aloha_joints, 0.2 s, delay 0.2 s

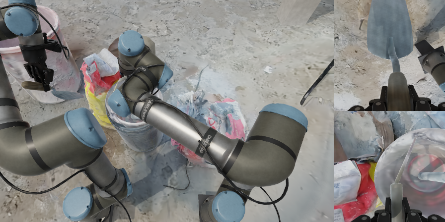R joints -33 -96 -85 -66 78 107, 499 134 584, 38 19 -90, -71 -56 -42, 17. L joints -59 -97 -68 -126 107 53, 399 461 613, -42 6 -90, -40 -91 13, 30. Camera -97 -43 1245, 54 0 -84, 3 -100 1
[-1.038, -1.686, -1.194, -2.191, 1.871, 0.922, 0.34, -0.570, -1.670, -1.478, -1.156, 1.368, 1.865, 0.19]

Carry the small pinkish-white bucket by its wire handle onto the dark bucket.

[-1.038, -1.686, -1.194, -2.191, 1.871, 0.922, 0.00, -0.566, -1.672, -1.502, -1.138, 1.359, 1.895, 0.36]
